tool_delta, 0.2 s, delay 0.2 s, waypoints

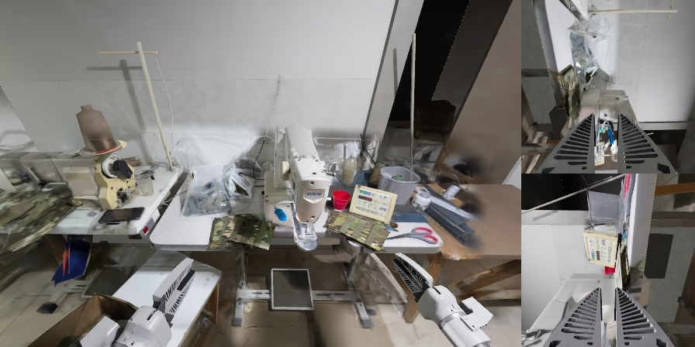R 443 589 446, -19 0 98, 0 100 0, 22. L -185 472 333, 31 0 95, 0 -100 0, 38. Base. Camera 646, 0 50 86, 100 1 0

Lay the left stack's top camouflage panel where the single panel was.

R497478462500500500502 L500500500500501499501 B500500500
